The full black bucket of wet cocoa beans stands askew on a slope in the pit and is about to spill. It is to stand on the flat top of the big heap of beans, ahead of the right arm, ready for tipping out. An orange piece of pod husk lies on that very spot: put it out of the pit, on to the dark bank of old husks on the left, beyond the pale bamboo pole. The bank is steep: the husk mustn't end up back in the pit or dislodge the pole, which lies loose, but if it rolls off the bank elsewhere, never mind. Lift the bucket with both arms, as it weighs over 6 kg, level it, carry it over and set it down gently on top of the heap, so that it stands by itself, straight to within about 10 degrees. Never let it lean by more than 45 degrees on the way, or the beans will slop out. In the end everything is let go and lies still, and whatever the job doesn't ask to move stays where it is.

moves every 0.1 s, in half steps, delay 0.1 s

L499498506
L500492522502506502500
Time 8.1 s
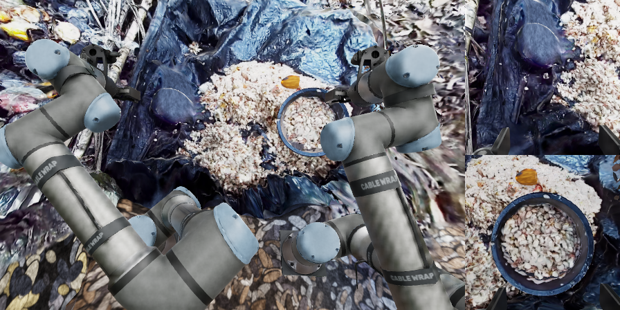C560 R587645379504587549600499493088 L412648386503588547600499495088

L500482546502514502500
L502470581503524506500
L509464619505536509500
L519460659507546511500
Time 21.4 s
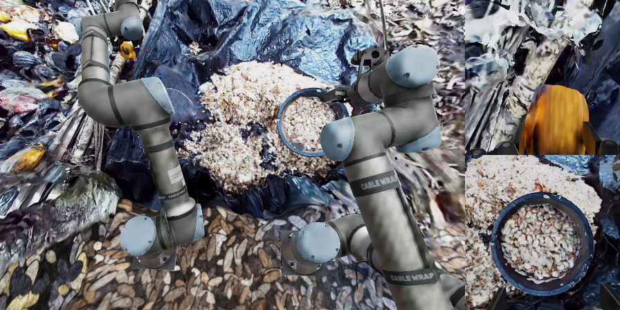C560 R587645379504587549600499493088 L371684497461591516584528547060

L331448377499440512490
L300434340498428516490
L287422313500420520490
L328436343500434516490
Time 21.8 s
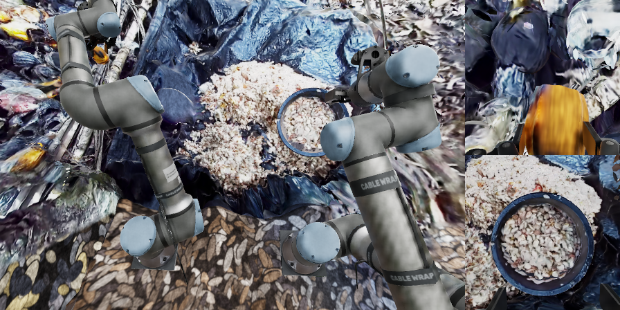C560 R587645379504587549600499493088 L347676481453588503565532569060

L322430324500430518490
L333428317500430520490
L339428312500430520490
L355430319500436520490
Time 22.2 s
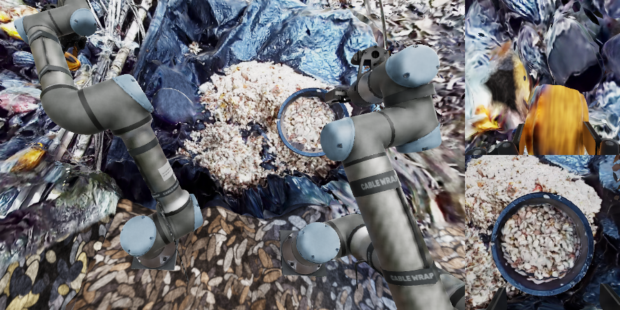C560 R587645379504587549600499493088 L325667460448585489539536585060

L382442344500446518490
L417458382499460514490
L449474423499474508490
L472486455500484504490
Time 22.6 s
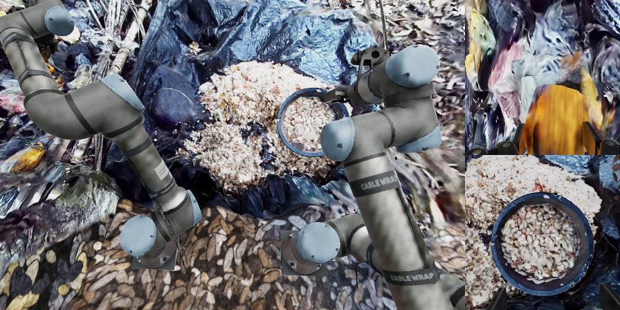C560 R587645379504587549600499493088 L310660441445580476516537591060

L486494477500492502490
L493500487
L497500494
L500502496
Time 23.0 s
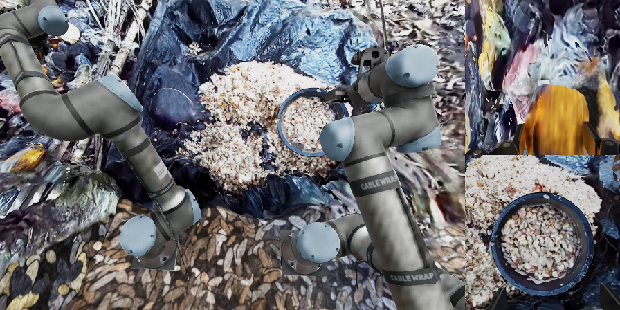C560 R587645379504587549600499493088 L307658437445580474511538592060

L500504498
hold
hold
hold
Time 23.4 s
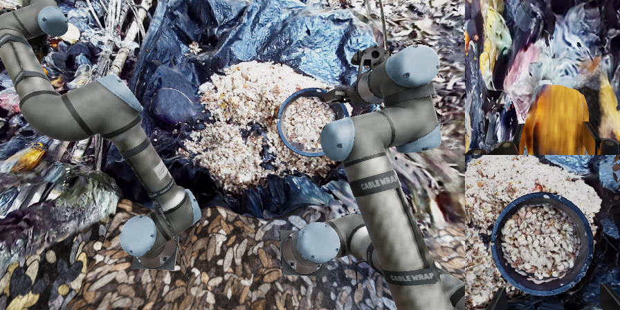C560 R587645379504587549600499493088 L307658437446580474510538592060

L500512502
L500524504
L497534506
L497542508
L497544508
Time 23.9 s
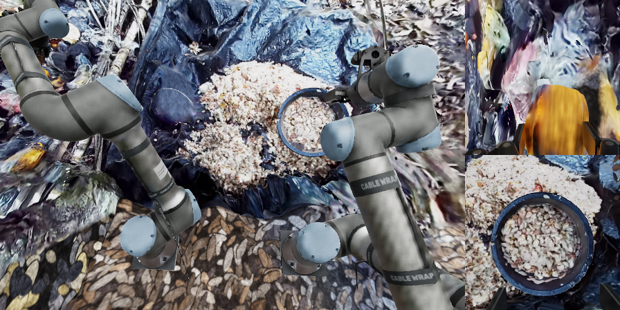C560 R587645379504587549600499493088 L307661437446580474510538592060

L497548508
L497550508
L497552508
L499554510
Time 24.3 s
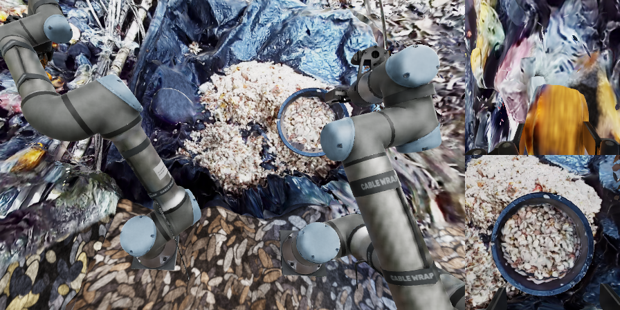C560 R587645379504587549600499493088 L306665437445580474510537592060

L499554510
L499554510
L499546508
L499548508
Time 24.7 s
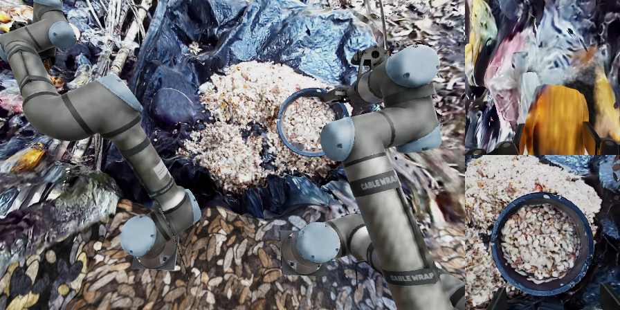C560 R587645379504587549600499493088 L306671438445580474510537592060

L499548506
L499550506
L500552504
L500550504
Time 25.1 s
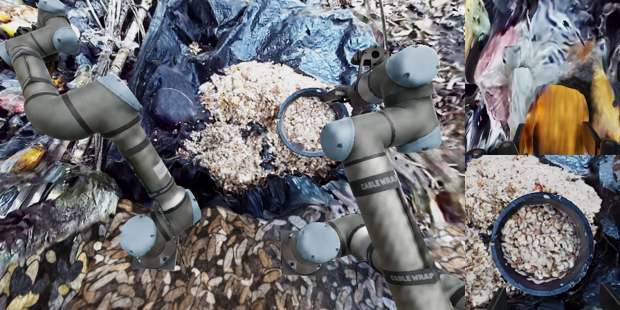C560 R587645379504587549600499493088 L306676439445580474510537592060

L502542504
L502534504
L502526504
L502526504
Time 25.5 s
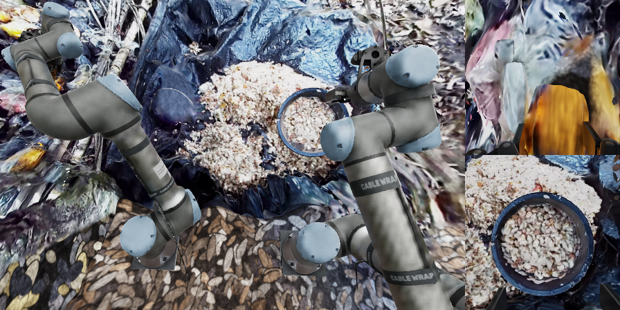C560 R587645379504587549600499493088 L306680439445579474510538592060

L500522502498500498528
L500520502498500498528
L500520502498500498529
L500520502498500498529
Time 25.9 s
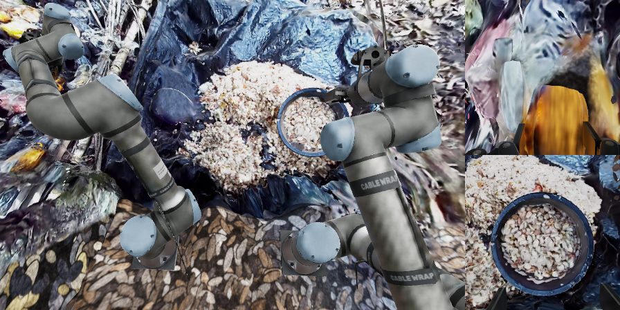C560 R587645379504587549600499493088 L306681439445579474510537592064

L498514502498500498520
L498508502500500500505
L498506502
L500504502
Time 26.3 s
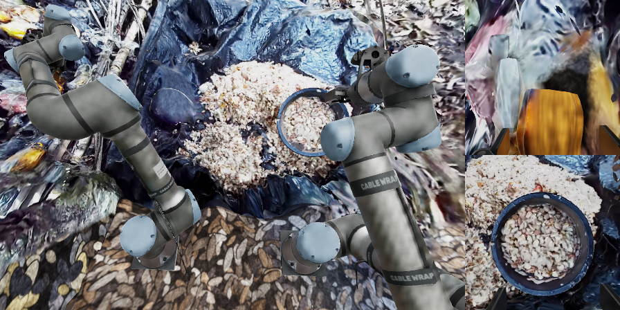C560 R587645379504587549600499493088 L306683439445579473510538592088

hold
hold
hold
hold
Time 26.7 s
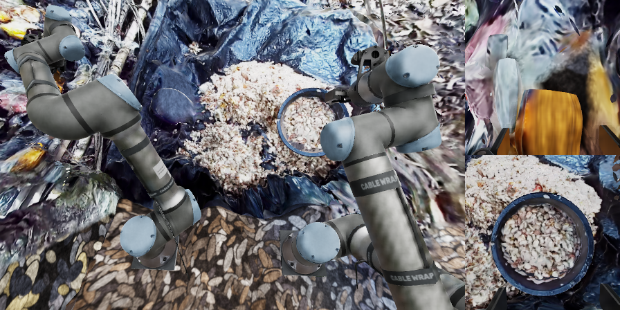C560 R587645379504587549600499493088 L306683439445579474510538592088

hold
L508490503
L514480505
L519472508
L523462510
L523456512
L525452512
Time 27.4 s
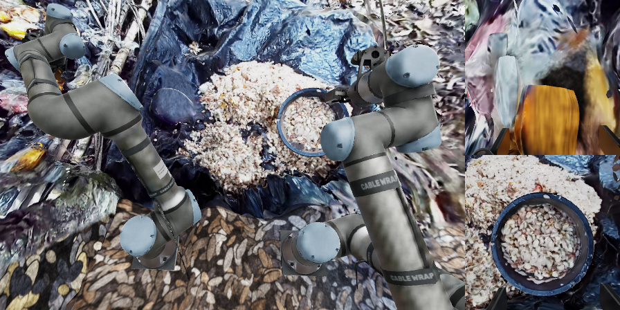C560 R587645379504587549600499493088 L308682440446580473510538592088

L525450512
L525448512
L523452510
L519450508
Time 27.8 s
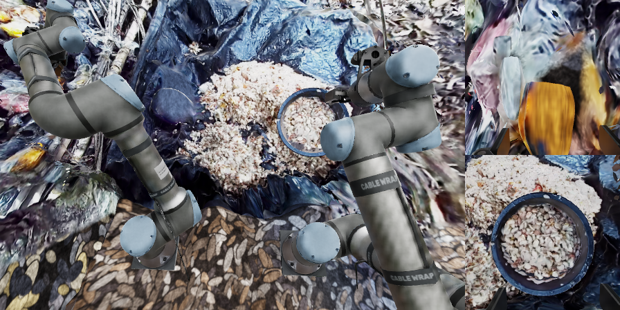C560 R587645379504587549600499493088 L311677442446580473510538592088

L515448508
L514446505
L512444505
L512442505
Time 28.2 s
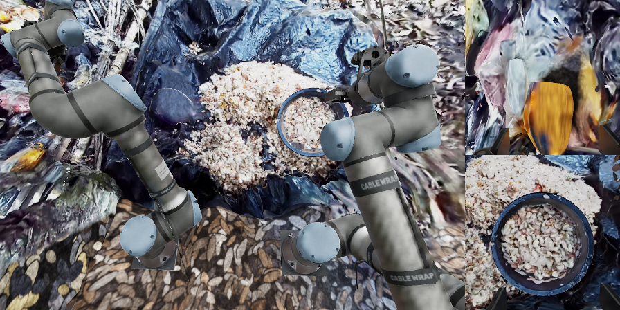C560 R587645379504587549600499493088 L313672443446580473510538592088

L510448503
L508450503
L508450503
L506454503
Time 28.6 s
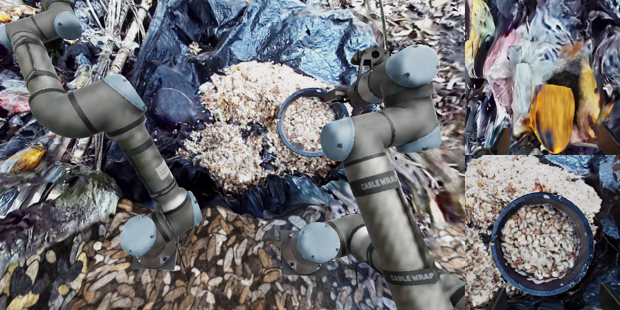C560 R587645379504587549600499493088 L314666443445580473510538592088

L504466502
L502478502
L502486500
L502492500
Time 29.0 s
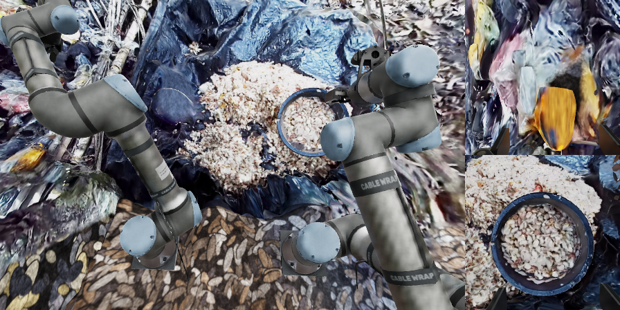C560 R587645379504587549600499493088 L314662443445580474510538592088

L500496500
hold
hold
hold
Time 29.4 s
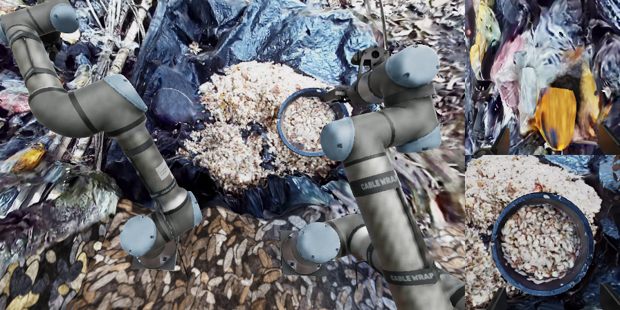C560 R587645379504587549600499493088 L314661443445579474510538592088

hold
R499502506
R500510522500494498500
R500524546498486498500
R503542575498478496500
R510562603499470494500
R522582627499462492500
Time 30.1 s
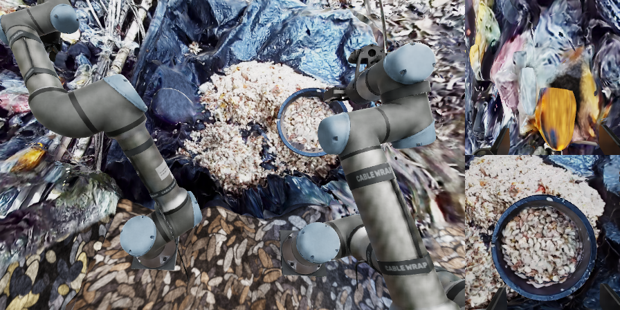C560 R587647384503587549600498497088 L314661443445579474510538592088

R536600644501456490500
R554618652505450488500
R572634652507448487500
R589646643509446485500
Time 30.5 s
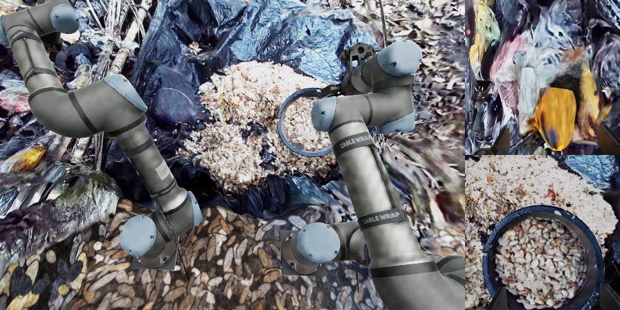C560 R590658401498587549599494515088 L314661443445579474510538592088

R602652628513446485500
R608654611513450485500
R610646591515454485500
R602634568515460485500
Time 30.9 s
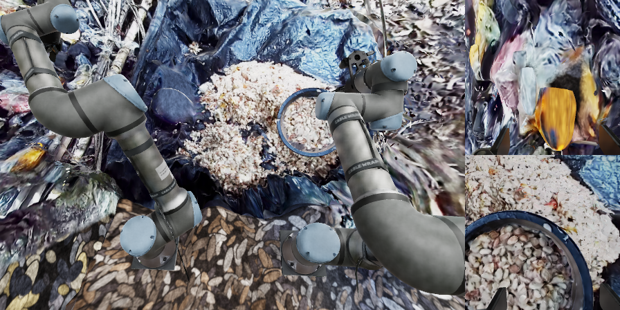C560 R601675417491585552593487536088 L314661443445579474510538592088

R590612549513466487500
R567584531511476491500
R544556518507484495500
R525532508504490496500
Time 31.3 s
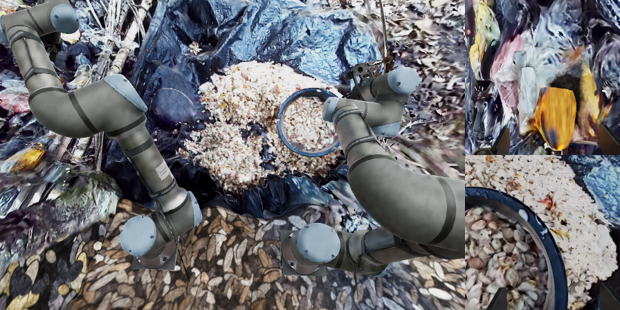C560 R612689424488582555586480548088 L314661443445579473510538592088

R514518505
R508510503
R504506500
hold
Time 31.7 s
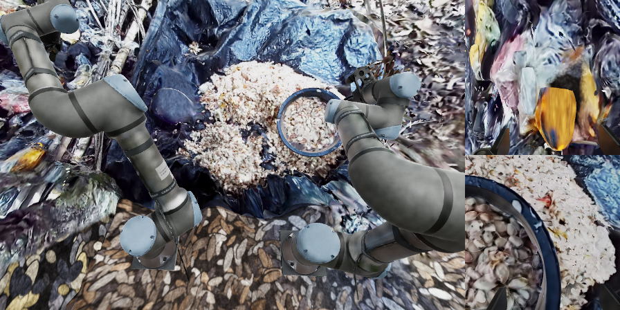C560 R614692425487582556584479550088 L314661443445579474510538592088

hold
hold
L513502509500502500500
L549512535504506500500
L606526570510512499500
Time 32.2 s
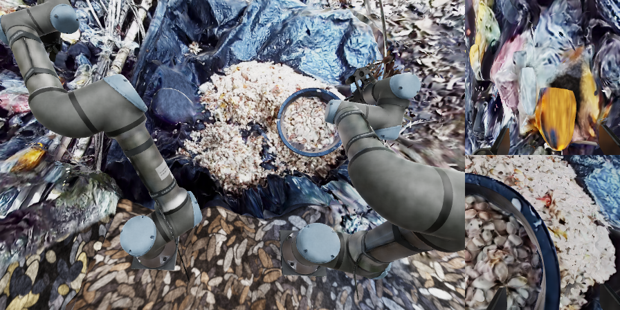C560 R614692425487582556584479550088 L315661444445579474510538592088

L680544612518522500500
L761560644526530499500
L728550620524526498500
L791564630528532497500
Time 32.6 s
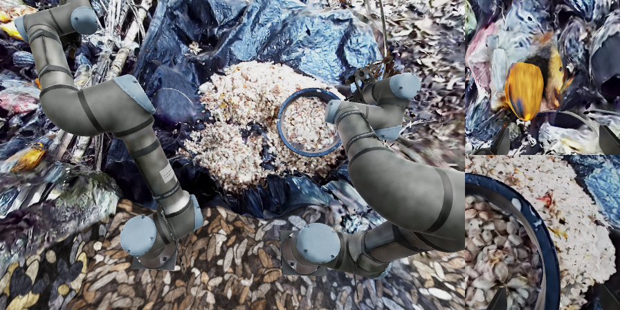C560 R614692425487582556584479550088 L333666455444581483517532593088

L724548592522524496500
L802562597527532493500
L738548569521524494500
L829566568527534491500
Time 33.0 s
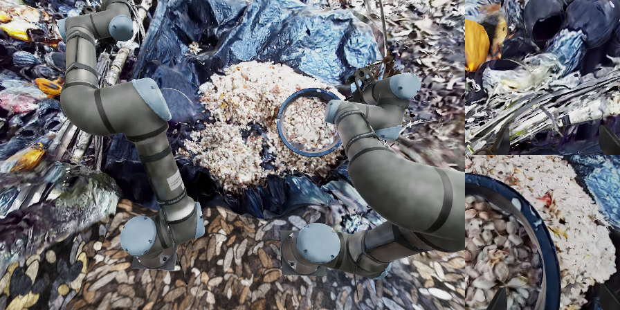C560 R614692425487582556584479550088 L363672469444583498529522593088

L761552547521526492500
L698538531517520494500
L777552519523528488500
L720542509517522490500
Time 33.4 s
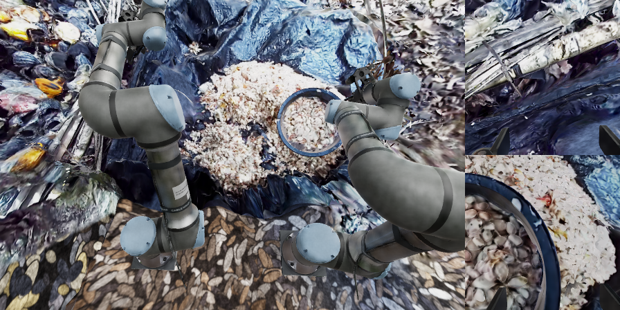C560 R614692425487582556584479550088 L395679475447584512540512591088

L839564488526534484500
L773550482519528486500
L709538482515522489500
L786552449520530484500
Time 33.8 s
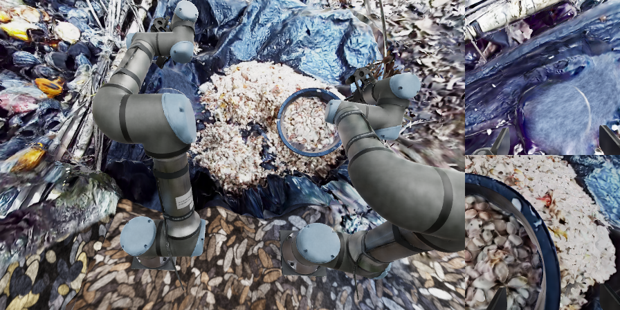C560 R614692425487582556584479550088 L428685476454585525550502586088

L724540453515524487500
L829560405520536478500
L761548417516530481500
L698536431511522485500
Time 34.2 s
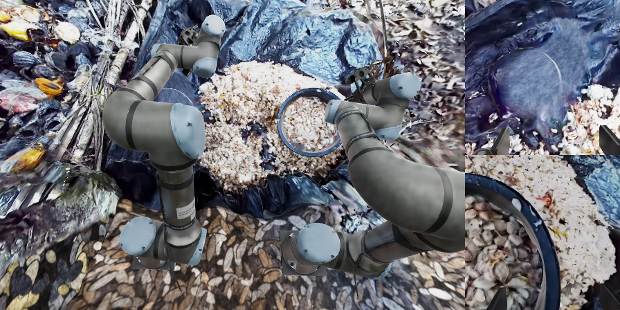C560 R614692425487582556584479550088 L458691470463586536560493580088

L756548382514530479500
L698536402512524483500
L779552338514536475500
L720542366510528479500
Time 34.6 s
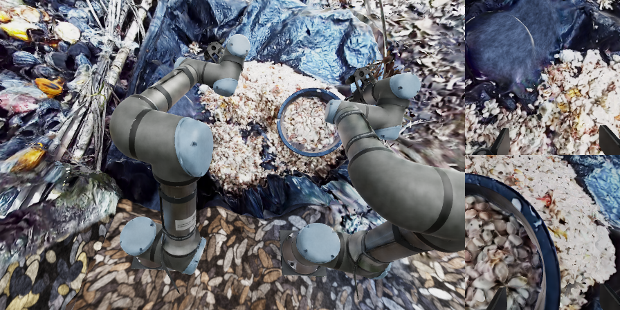C560 R614692425487582556584479550088 L486696459474586544567484572088

L766552307511536473500
L700540344508528479500
L727546293508534475500
L668534337506526480500
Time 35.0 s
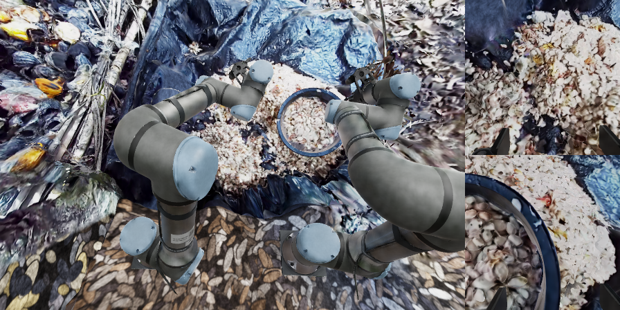C560 R614692425487582556584479550088 L515702440488586550574474562088

L684538295506532476500
L634528342504524482500
L643532311502528478500
L634532302502528478500
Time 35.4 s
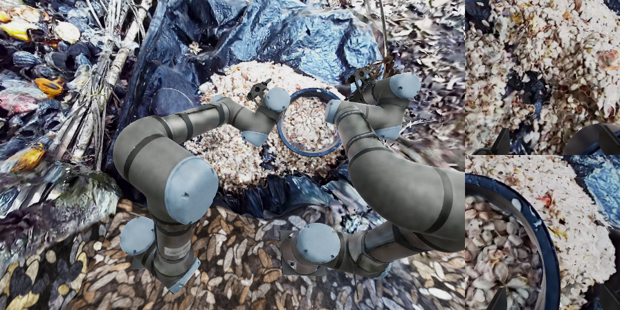C560 R614692425487582556584479550088 L537706419502585553578465552088

L621530303500528478500
L594524334500522482500
L561516383501516488500
L535510429501510494500
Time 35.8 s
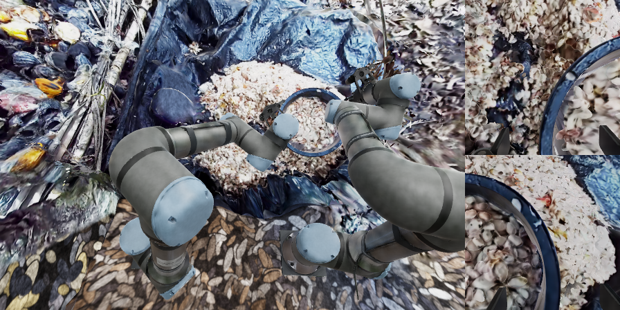C560 R614692425487582556584479550088 L551710397515584553580459543088

L518504462
L510502481
L505500490
L503500494
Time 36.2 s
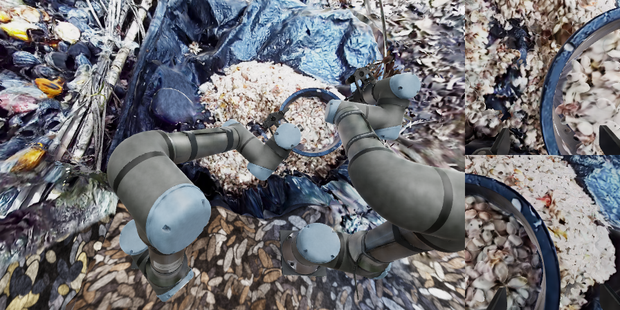C560 R614692425487582556584479550088 L554710391518583552581457541088

hold
hold
hold
hold
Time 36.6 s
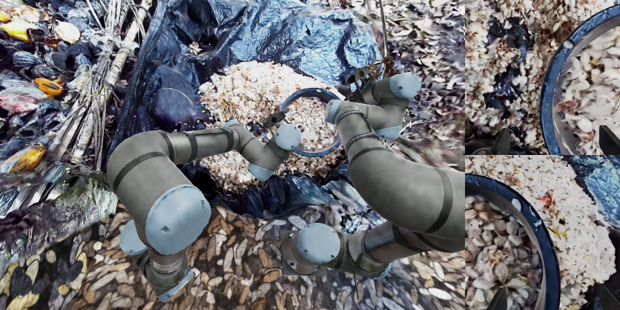C560 R614692425487582556584479550088 L555710390518583552581457540088

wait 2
R500504502500500500460 L499512506500498500460
R501508506500500500460 L503522512500498500460
R501510508500500500460 L504532517500500500460
R501510508 L502532516
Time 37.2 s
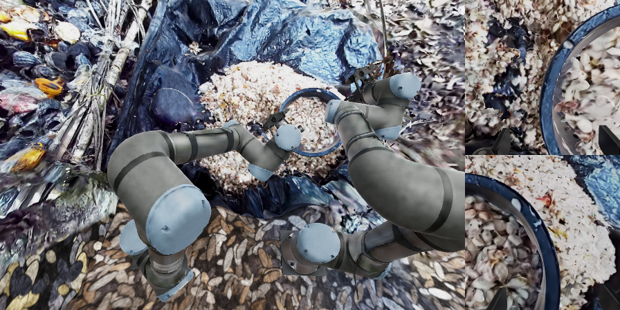C560 R614693425487582556584479550081 L555711390518583552581457540079

R501510508500500500465 L504534518500500500467
R501512508500500500479 L504536518500500500482
R503512508500500500491 L504540518500500500490
R501512508500500500491 L504534517498500500491
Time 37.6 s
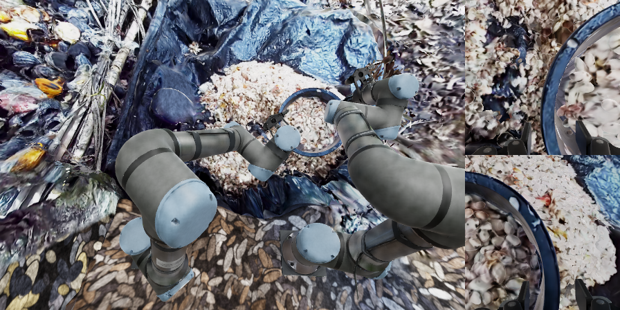C560 R615694426487582556584479550043 L555715392518583553581457540043

R501516510 L504534517
R501520512 L504532517
R501524514 L506530517
R499526514 L506528517
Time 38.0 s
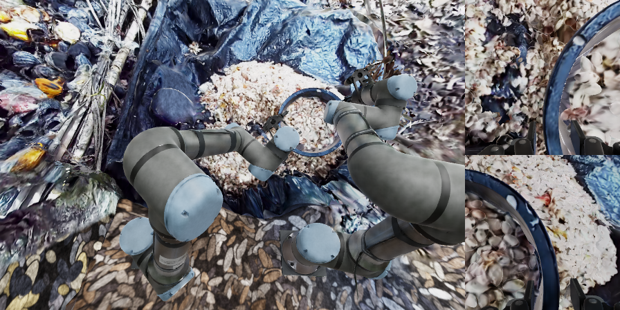C560 R615696427487582556584479550039 L555719394518583552580457541038

R499526514 L507528515
R499524512 L507526515
R499520510 L505520513
R499520508 L505518513
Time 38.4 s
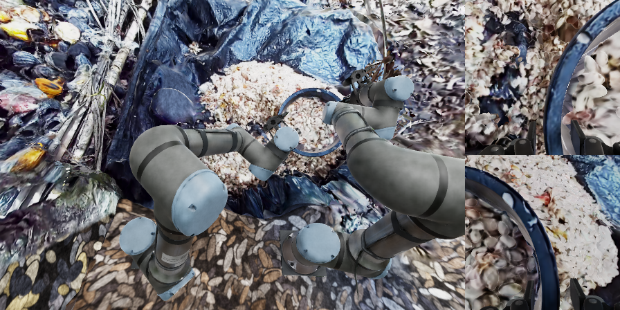C560 R615698429487582556584479550039 L556722396518583552580457541038

R499518508 L505516511
R499518508 L505516511
R499516508 L505516511
R497514506 L503512508
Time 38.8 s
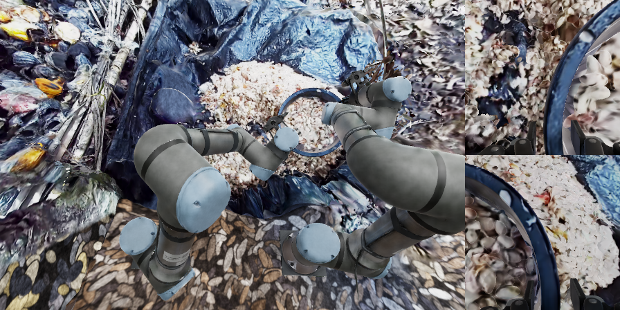C560 R615700430487582556584479550039 L557724397518583552580457541038

R498512504 L503512508500500500493
R498512504 L503510506500500500493
R498512504 L503510506500500500493
R500512504 L503510506
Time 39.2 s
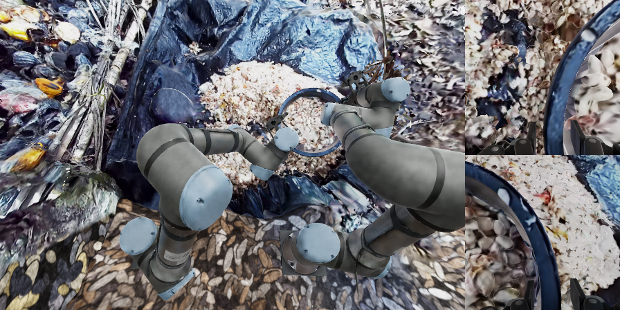C560 R615702430487582556584479550039 L557725397518583552580457541035

R500510504 L503510506
R500510504 L503508506
R500510504 L501508506
R500510504 L501508506
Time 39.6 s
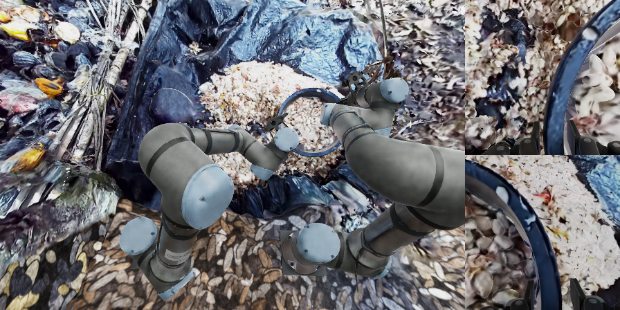C560 R615703431487582556584479550039 L557726398518583552580457541031

R498508504 L501508506
R498508504 L503508506
R498508504 L503508506
R500508504 L504508504
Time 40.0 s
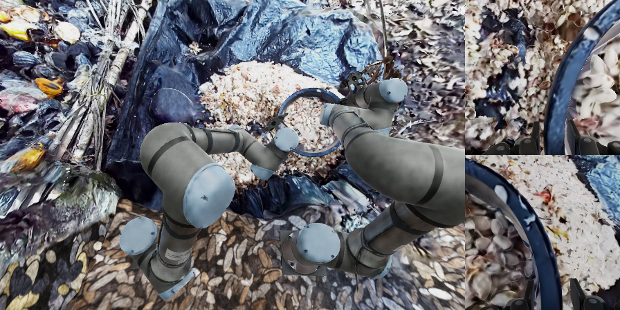C560 R615704431487582556584479550039 L557727398518583552580457541031

R500510502 L504508504
R500510502 L502508504
R500508502 L502506504
R500506502500500500462 L502504504500500500469
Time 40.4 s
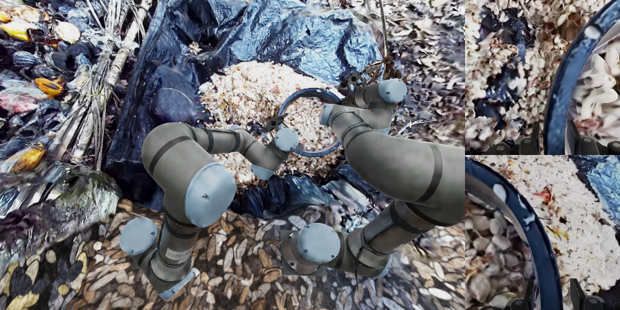C560 R615705432487582556584479550039 L558727399518583552580457541031

R498504500500500500462 L502504504500500500469
R498504500500500500462 L502502504500500500469
hold
R500502500500500500476 L498502500500500500481
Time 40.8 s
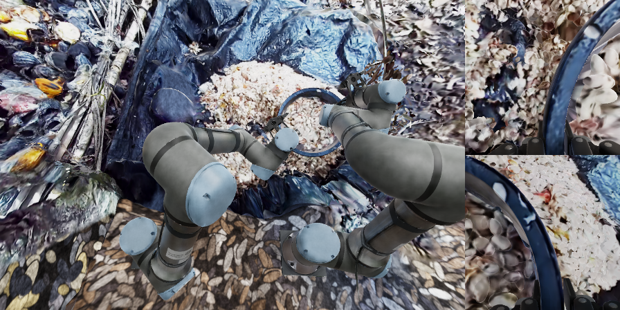C560 R614705432487582556584479551022 L558727399519583552580456541020

R502500500500502500481 L498504500500500500481
R502500500500502500481 L498504500500500500481
R502500500500502500481 L498504500
L498504498
L496504498
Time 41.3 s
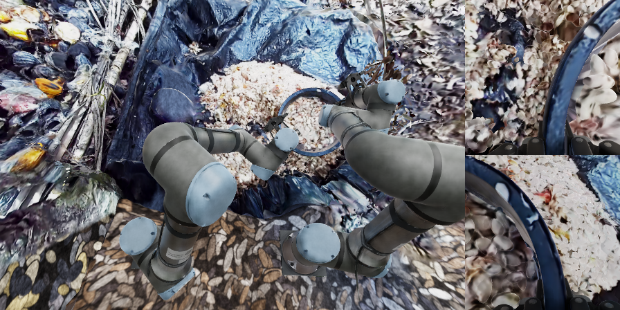C560 R614705432487582556584479550020 L558727399519583553580456540020

L496504498
L496504498
L496504498
L496504498
L496504498
L496504498
L496504498
L496504498
L496504498
L496504498
L496504498
L496504500
L496504498
L498504498
L498504498
R502500502 L500496500
R500500502498500500490 L502490502498500504490
R499498506494500501490 L504480504494500503490
R499498510492500501490 L507472509494500503490
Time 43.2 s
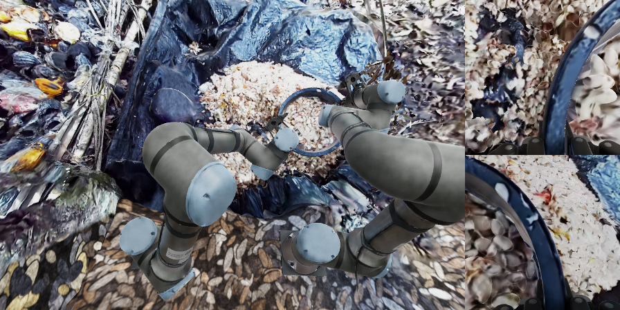C560 R614705432487582556584479550020 L558727399519583552580456541020

R502494516490500503490 L509462513489500505490
R504492522487500505490 L509454515487500505490
R505488527485498507490 L510448519487500505490
R505484529485498507490 L512442521488500503490
